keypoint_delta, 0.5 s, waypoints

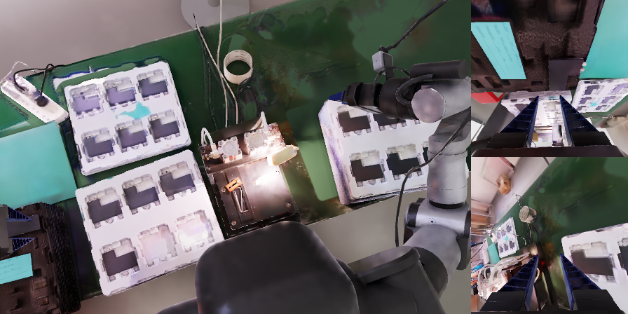R 261 898 387, -49 77 40, 84 54 0, 46. L -494 923 65, 26 96 7, -27 0 96, 45. Camera 1085, 0 97 26, 100 0 0

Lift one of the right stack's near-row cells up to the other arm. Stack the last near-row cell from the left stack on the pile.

R548499458525532483502519421 L654521438497500498501500508
